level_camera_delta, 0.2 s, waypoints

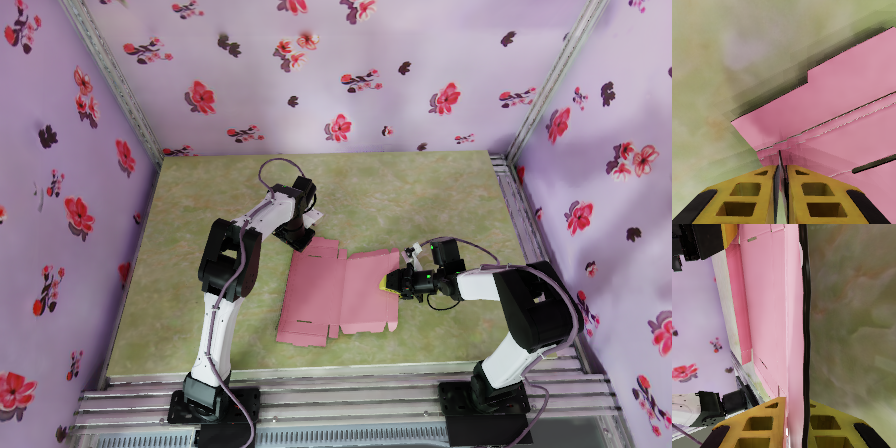R 129 929 420, -88 46 10, 46 89 -6, 2. L -104 970 563, 2 100 6, 82 2 -57, 5. Camera 986, 1 84 55, 100 -1 0

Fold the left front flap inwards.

R500500500500500500498 L502494499500525499499
